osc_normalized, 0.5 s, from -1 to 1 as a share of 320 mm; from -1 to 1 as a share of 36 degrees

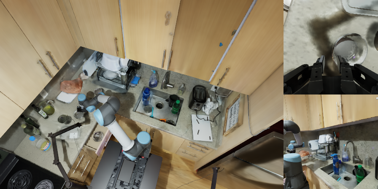R 166 721 272, -7 20 -98, -32 92 21, 28. Camera -444 -110 1876, 52 15 -84, 28 -96 0

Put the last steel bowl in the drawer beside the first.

[-0.001, -0.001, -0.007, -0.001, 0.003, 0.004, 0.34]
